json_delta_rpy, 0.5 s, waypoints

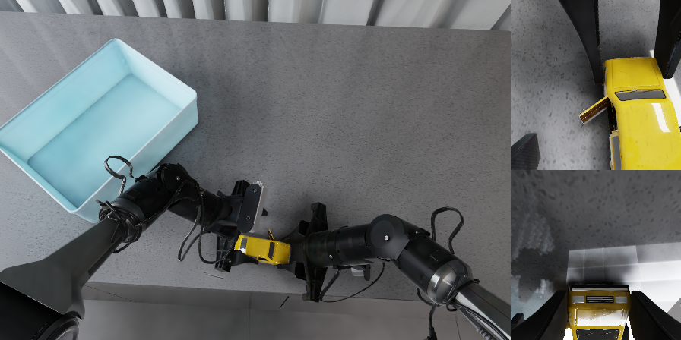R 254 -32 21, 7 60 -80, -99 13 1, 42. L 286 24 22, -13 -64 -75, -98 18 2, 88. Camera 112 22 686, 42 1 -91, 2 -100 0

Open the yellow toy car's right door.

{"right": {"position": {"x": 0.0, "y": 1.0, "z": 0.8}, "rotation": {"roll": 0.0, "pitch": 0.0, "yaw": 0.4}, "grip": 0.36}, "left": {"position": {"x": -21.7, "y": -16.4, "z": -8.0}, "rotation": {"roll": -0.2, "pitch": 0.2, "yaw": 1.3}}}
